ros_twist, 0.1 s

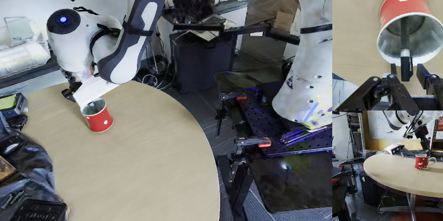R 696 -134 111, 25 -35 -90, 81 59 -1, 37. Camera 420 452 576, 1 -71 -71, -99 9 -10

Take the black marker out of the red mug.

twist: {linear: {x: 0.002, y: -0.003, z: 0.000}, angular: {x: 0.00, y: 0.00, z: 0.00}}
gripper: {position: 0.037}
